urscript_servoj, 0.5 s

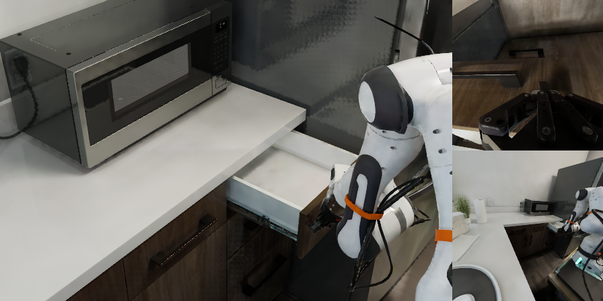R joints -42 37 -11 -137 -27 209 -2, 404 -410 -101, 40 -32 -86, 36 92 -17, 0. Camera 65 723 909, 39 -73 -56, -88 -47 0
servoj([-0.7334, 0.6491, -0.1874, -2.3986, -0.4773, 3.6434, -0.0413])
rq_move(255)

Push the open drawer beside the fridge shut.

servoj([-0.6899, 0.7894, -0.1323, -2.1581, -0.4310, 3.6618, -0.0766])
rq_move(254)
